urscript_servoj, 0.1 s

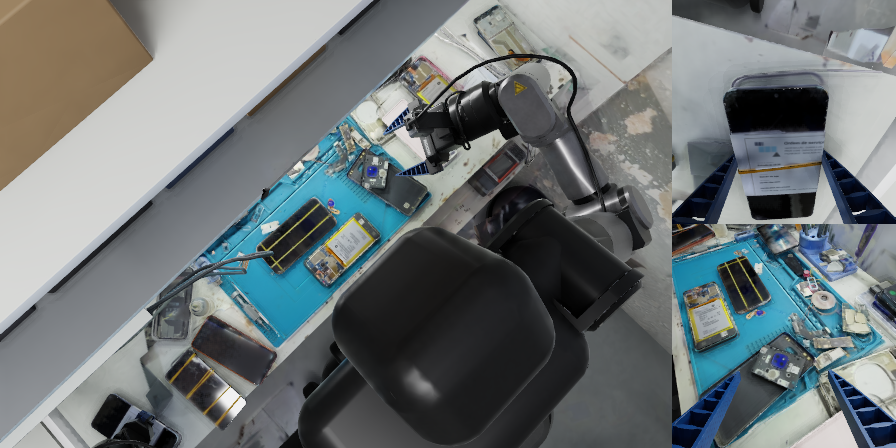R joints 14 -39 -26 -113 90 -84 22, 279 -279 90, 35 66 -67, 88 -47 0, 87. L joints -52 107 -92 -109 -88 -35 61, 228 488 32, 5 1 -100, -26 97 0, 77. Camera 152 15 1051, 11 -10 -99, -69 -72 0
servoj([0.2377, -0.6841, -0.4624, -1.9723, 1.5757, -1.4632, 0.3839]) # right
rq_move(35) # right
servoj([-0.9144, 1.8616, -1.6105, -1.8968, -1.5336, -0.6067, 1.0587]) # left
rq_move(60) # left

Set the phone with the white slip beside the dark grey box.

rq_move(37) # right
servoj([-0.9100, 1.8491, -1.6146, -1.8875, -1.5404, -0.5996, 1.0520]) # left
rq_move(94) # left
